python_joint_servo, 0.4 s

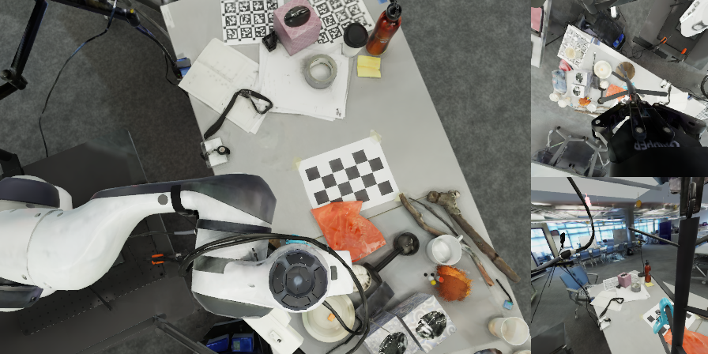R joints -27 4 -2 -76 0 81 -53, 495 -275 575, 2 -1 -100, -43 90 -2, 5. Camera 470 -233 1465, 6 16 -99, 92 -38 -1
arm.servo_j([-0.468, 0.075, -0.041, -1.319, 0.001, 1.414, -0.933])
arm.gripper.move(0.005)

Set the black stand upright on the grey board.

arm.servo_j([-0.495, 0.090, -0.053, -1.280, 0.023, 1.407, -1.207])
arm.gripper.move(0.000)
